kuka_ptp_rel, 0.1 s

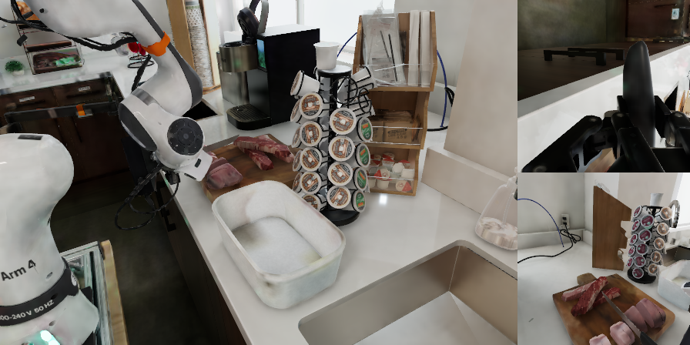R joints 77 -3 -49 -158 98 131 -61, 293 329 83, -6 84 -53, 2 53 85, 28. Camera 199 -550 512, 34 80 -50, 90 -43 -8

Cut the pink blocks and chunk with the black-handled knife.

PTP_REL {A1 -0.06, A2 0.63, A3 0.05, A4 0.10, A5 0.39, A6 -0.52, A7 -0.26}
GRIP(0.2)
